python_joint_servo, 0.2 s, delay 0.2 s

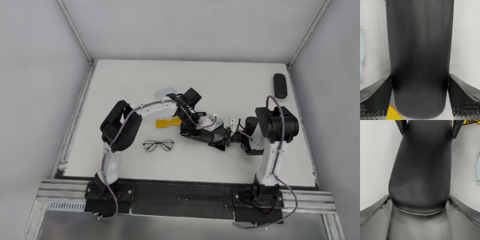R joints 5 119 23 67 -77 -28, 264 -123 17, 12 99 -12, 99 -12 0, 60. L joints -45 119 85 -37 26 55, 285 -36 38, -10 -50 -86, -97 25 -3, 62. Camera -182 -12 960, 49 4 -87, 5 -100 -2
right.servo_j([0.086, 2.079, 0.398, 1.167, -1.351, -0.495])
right.gripper.move(0.060)
left.servo_j([-0.779, 2.074, 1.490, -0.637, 0.447, 0.966])
left.gripper.move(0.062)

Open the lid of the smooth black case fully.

right.servo_j([0.086, 2.079, 0.397, 1.168, -1.351, -0.494])
right.gripper.move(0.055)
left.servo_j([-0.867, 1.826, 1.069, -0.148, 0.238, 0.977])
left.gripper.move(0.021)
